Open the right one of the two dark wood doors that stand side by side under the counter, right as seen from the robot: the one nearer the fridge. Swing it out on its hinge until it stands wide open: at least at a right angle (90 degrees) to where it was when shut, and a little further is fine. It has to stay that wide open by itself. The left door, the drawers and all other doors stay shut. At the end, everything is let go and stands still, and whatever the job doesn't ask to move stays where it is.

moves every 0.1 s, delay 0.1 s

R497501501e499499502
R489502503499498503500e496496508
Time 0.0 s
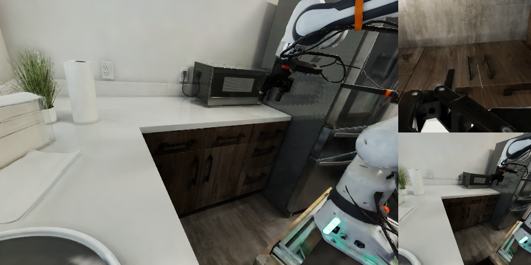C525 R576545430493599511408498461087e649465324

R477504508497496506500e492492518
R461507513495493510500e485488530
R447510521494490514500e478484544
R436514530493489517500e470482558
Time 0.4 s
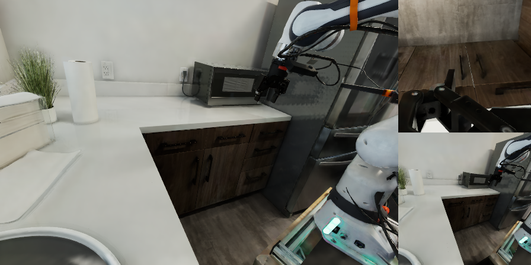C525 R570547431487599508409492458087e647464328

R428519540493489518500e462482569
R424526549494491519500e453486579
R422535558496492519500e445492585
R424546565498495518500e438500589
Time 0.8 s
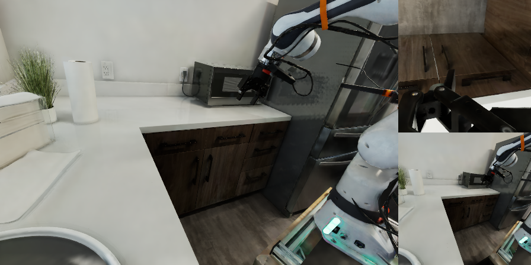C525 R551552439468595501417472451087e638460343

R429558572500497516500e432510591
R437571577503500513500e427521590
R448584579506502509500e424532586
R461596578509504505500e423543580
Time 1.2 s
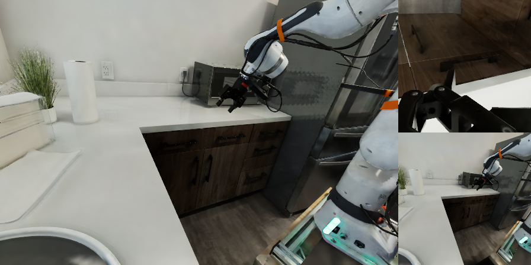C525 R532570456452588500424458451087e621462366

R475605575511505500500e422553572
R489611570513506495500e424561564
R503614563514506491500e428568555
R515613554514506488500e434572546
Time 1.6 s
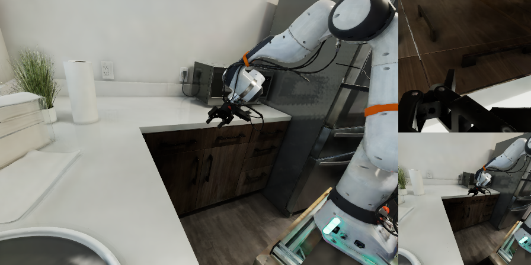C525 R527601474452587510421462452087e600474386

R525608545514505485500e440574537
R533599536514504484500e447573528
R536588529513503483500e455569520
R536574523512502484500e462563514
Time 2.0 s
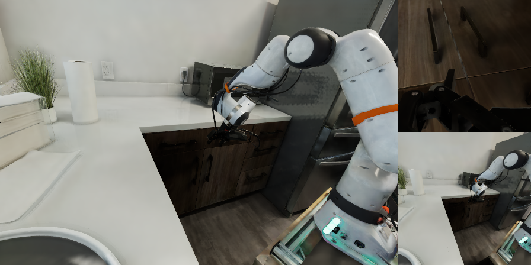C525 R537634483467592522413479454087e584493397

R532560519510501485500e470555509
R525544516509500488500e477544506
R516527515507500492500e485531503
R506511514506499495500e491518501
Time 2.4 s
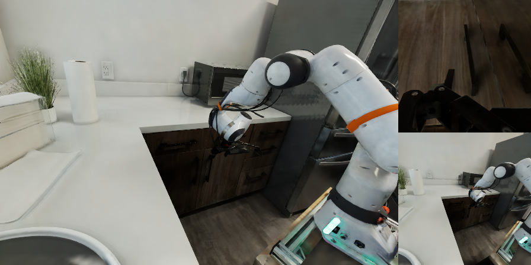C525 R548654484480594529411495455087e576508400

R500501513505499498500
R498495512504499499500
R497494510503500500500
R498495508
